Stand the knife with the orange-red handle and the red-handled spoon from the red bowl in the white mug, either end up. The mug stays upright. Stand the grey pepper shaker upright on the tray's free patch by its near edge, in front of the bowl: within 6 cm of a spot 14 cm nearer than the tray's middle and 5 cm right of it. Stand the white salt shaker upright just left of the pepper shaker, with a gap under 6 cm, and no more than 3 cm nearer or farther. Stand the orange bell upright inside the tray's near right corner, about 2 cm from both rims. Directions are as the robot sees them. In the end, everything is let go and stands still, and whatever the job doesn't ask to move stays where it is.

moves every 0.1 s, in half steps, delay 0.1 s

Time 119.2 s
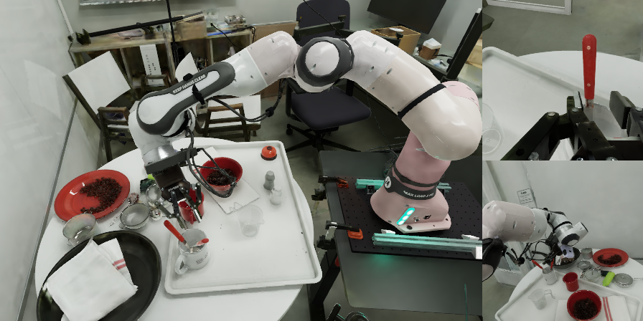C541 R467654356546555430416501446036e546571412

R499486489
R499486489
R498486490
R498488493
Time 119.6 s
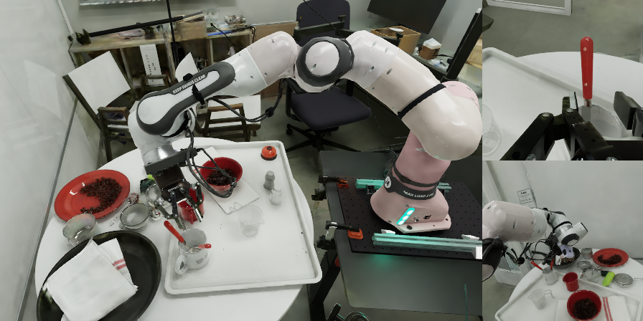C541 R467653355546555430416501445041e546571412

R500492497
R503494500
R504496501
R495486517
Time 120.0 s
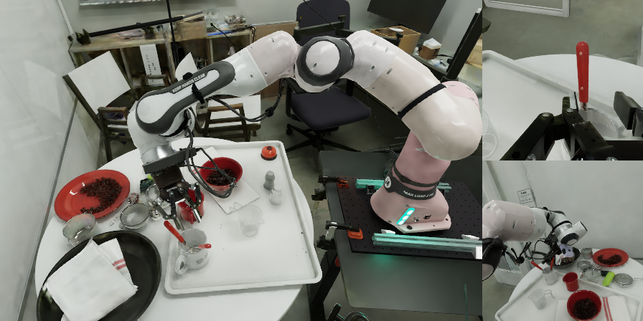C541 R466652354545554429416500446041e546570412

R485476532
R478452540501500498516
R477430541500498497516
R480408535500498497540
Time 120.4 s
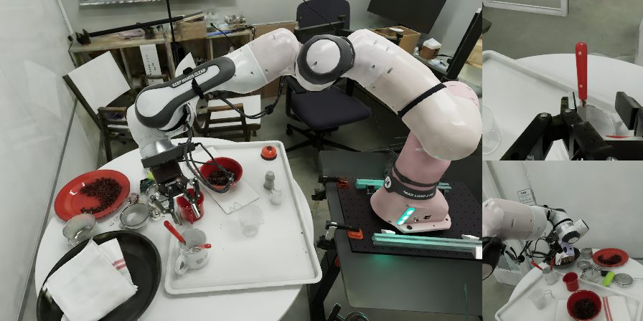C541 R464649357544555429415500447047e546569412

R482394527498498499531
R488420516498498499524
R496452510498496499516
R502482507500496497507
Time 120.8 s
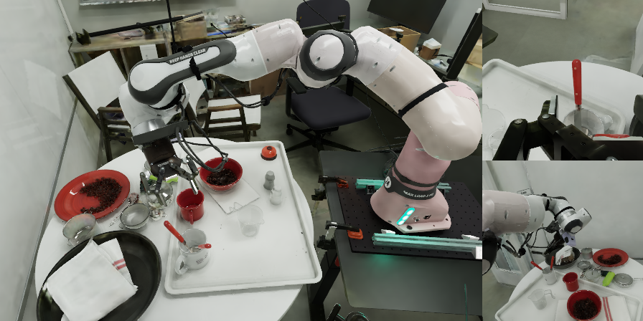C541 R462635361544555429415500447079e547567412

R503500503
R503504503
R502504504
R499506504
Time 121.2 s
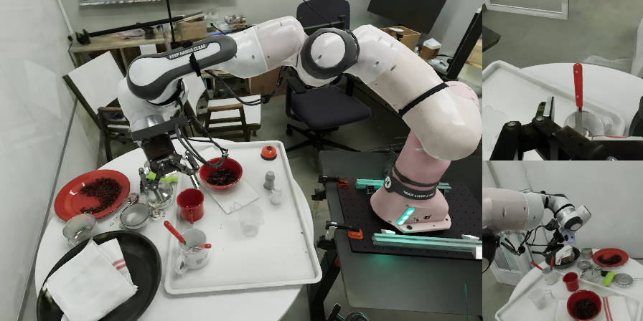C541 R462634361545555430415501447083e547566412

R496506502
R494508500
R494506500
R497504500
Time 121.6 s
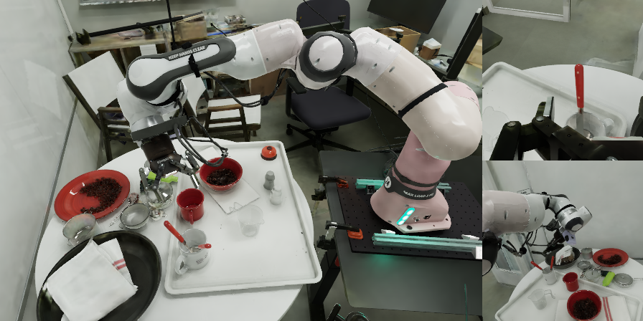C541 R462634361546554429416501446083e546568411

R500502503
R502502504
R502500504
R502500504
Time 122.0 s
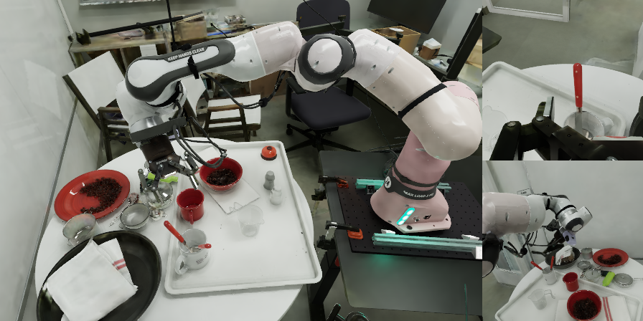C541 R462634361546554429416501446083e546569411

hold
hold
hold
hold
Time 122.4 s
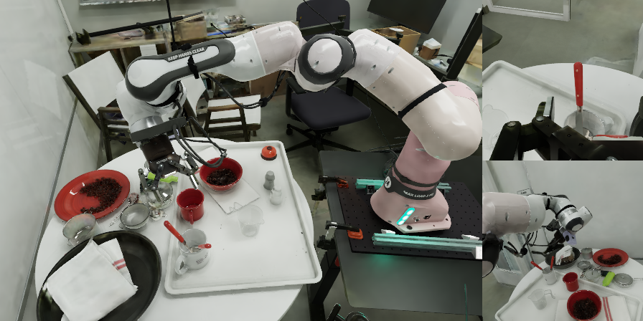C541 R462634361546554430416501446083e546569411

hold
hold
hold
hold
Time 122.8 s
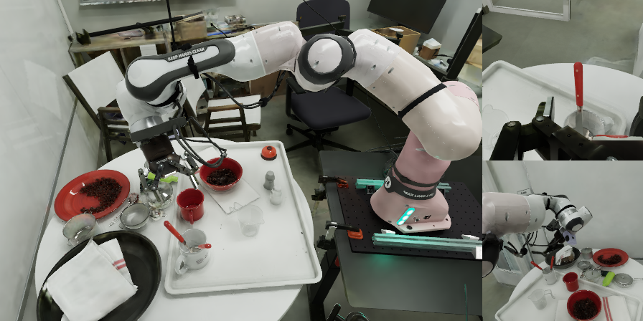C541 R462634361546554430416501446083e546569411

hold
hold
hold
hold
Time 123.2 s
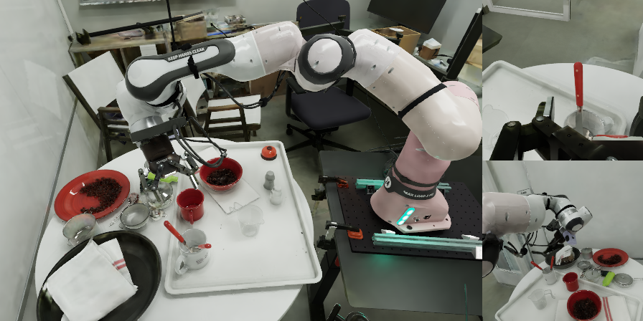C541 R462634361546554430416501446083e546569411

done
